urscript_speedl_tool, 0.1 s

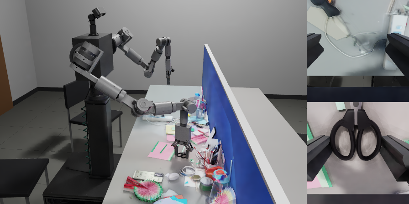R 176 904 1513, -1 100 0, 87 1 -49, 61. L 128 648 2245, 4 100 -1, -9 -1 -100, 74. Camera 917, 0 34 94, 100 0 0

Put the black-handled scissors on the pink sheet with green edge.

speedl(in_tool([-0.033, -0.084, -0.152, 0.00, 0.00, -0.49]), a=5) # right
rq_move(188) # right
speedl(in_tool([0.000, 0.000, 0.000, 0.00, 0.00, 0.00]), a=5) # left
rq_move(0) # left
